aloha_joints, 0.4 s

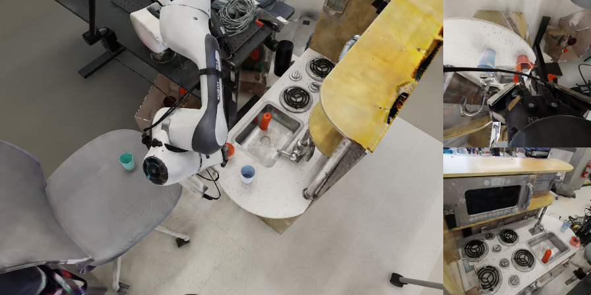R joints -34 82 -25 -45 50 84 -154, 516 -360 109, -7 67 -74, -100 -10 0, 25. Camera 802 -668 934, -30 34 -89, 74 67 0
[-0.599, 1.425, -0.439, -0.783, 0.865, 1.458, -2.696, 0.28]

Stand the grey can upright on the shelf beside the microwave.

[-0.598, 1.433, -0.437, -0.780, 0.866, 1.465, -2.697, 0.57]
